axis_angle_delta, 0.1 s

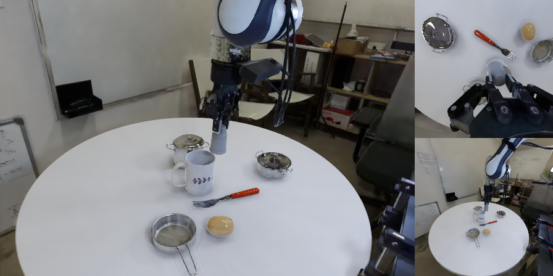R 607 11 194, 2 2 -100, -4 100 2, 31. Camera 250 538 489, 53 -71 -46, -78 -62 5

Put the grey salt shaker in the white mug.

position: 2.0 1.3 -0.3; rotation: -0.66 0.67 0.33 1.8; gripper: 0.0
